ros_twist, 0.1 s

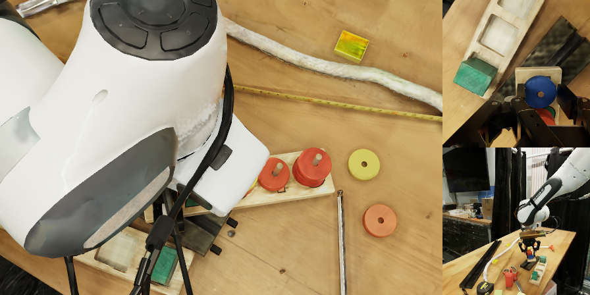R 518 -5 48, -13 -1 -99, 66 75 -9, 35. Camera 461 -134 677, 20 17 -96, 64 -76 0

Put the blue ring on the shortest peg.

twist: {linear: {x: -0.007, y: 0.004, z: 0.011}, angular: {x: 0.00, y: -0.09, z: -0.02}}
gripper: {position: 0.053}
